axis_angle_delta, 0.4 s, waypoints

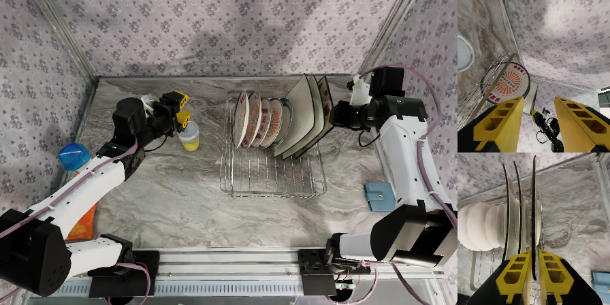R 353 -309 236, 56 21 -80, -4 -96 -28, 7. L 376 118 270, 77 -60 -21, 26 -1 96, 43. Camera -111 -4 852, 50 0 -87, -1 -100 -1

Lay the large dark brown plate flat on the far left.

right position: -3.9 -3.0 7.5; rotation: -0.06 -0.97 -0.24 8.2; gripper: 0.0
left position: 1.4 -2.0 2.4; rotation: -0.92 -0.28 -0.26 6.1; gripper: 4.2
